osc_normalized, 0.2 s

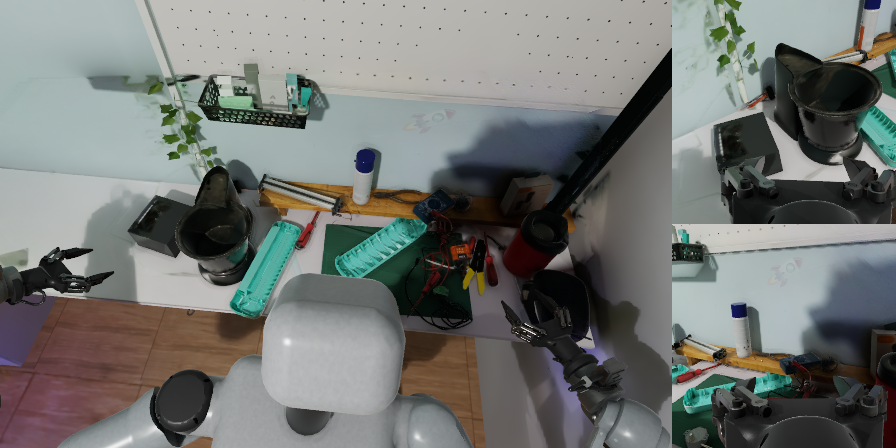R 294 -446 278, 88 39 -26, 40 -92 -2, 89. L 298 541 258, 68 -46 -58, -59 -81 -4, 89. Camera -114 -40 1119, 56 3 -83, 9 -100 2

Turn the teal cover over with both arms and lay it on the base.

[0.000, 0.000, 0.000, 0.000, 0.000, 0.000, -1.00, -0.020, -0.146, -0.081, 0.073, -0.044, -0.140, -0.90]
